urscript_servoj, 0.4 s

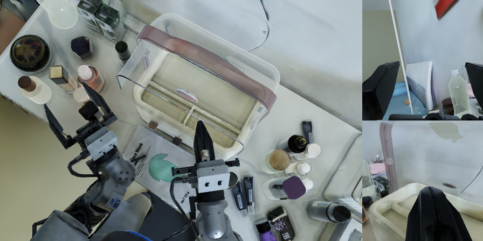R joints -33 -18 32 -45 37 37 -24, 281 52 247, 75 65 8, 66 -76 -1, 0. L joints -3 14 -13 -52 33 43 65, 193 274 268, 36 79 49, 93 -31 -19, 70. Camera 164 17 863, 17 11 -98, 54 -84 0
servoj([-0.5797, -0.3132, 0.5579, -0.7833, 0.6386, 0.6491, -0.4237]) # right
rq_move(255) # right
servoj([-0.0555, 0.2438, -0.2323, -0.9037, 0.5791, 0.7580, 1.1406]) # left
rq_move(36) # left

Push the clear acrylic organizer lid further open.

servoj([-0.6517, -0.1964, 0.6695, -0.5774, 0.4238, 0.3299, -0.3464]) # right
servoj([0.3009, 0.3078, -0.2387, -0.6958, 0.2856, 0.0696, 1.3064]) # left
rq_move(40) # left
